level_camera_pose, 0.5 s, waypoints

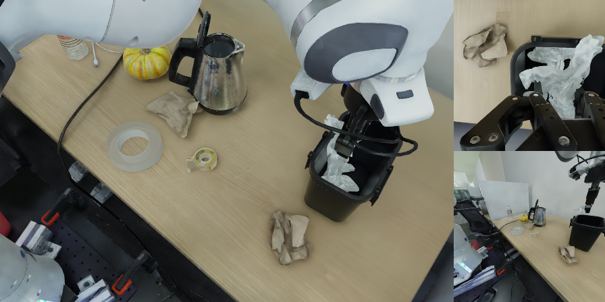R 215 584 360, 1 100 -2, 54 1 84, 37. Camera 805, 0 86 51, 100 0 0
R554646340501600498554501584037

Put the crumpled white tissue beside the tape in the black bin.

R566652341501600498561501579000
